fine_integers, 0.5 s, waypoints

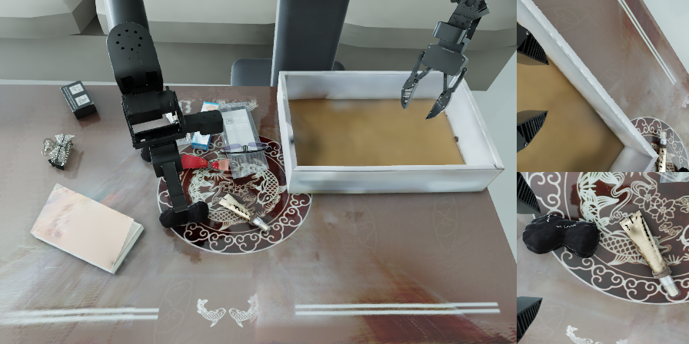R 524 -317 101, 32 11 -94, 89 31 34, 84. L 335 215 192, 50 -30 -81, -64 -76 -11, 50. Camera 934 -165 864, -54 2 -84, 0 100 3
52398,-31672,10052,16835,23769,4154,8385,33492,21538,19247,27054,-10319,9155,5011

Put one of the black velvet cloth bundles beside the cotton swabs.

51863,-31941,2408,17086,23441,4165,8342,33514,21510,19249,27058,-10318,9135,5070
